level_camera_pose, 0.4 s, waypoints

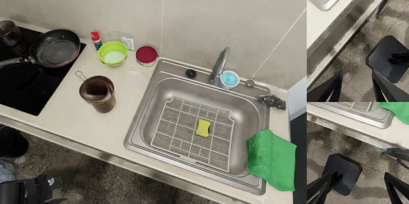R 379 660 -125, -19 91 36, 98 18 5, 90. L -303 690 20, 48 87 11, 35 -7 -94, 49. Base. Camera 860, 0 88 47, 100 0 0
R595665219481591536598518505090 L424672255548587511535493406049 B500500500

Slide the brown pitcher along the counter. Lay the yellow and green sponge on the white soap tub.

L424672255548587511535493406050 B516507502
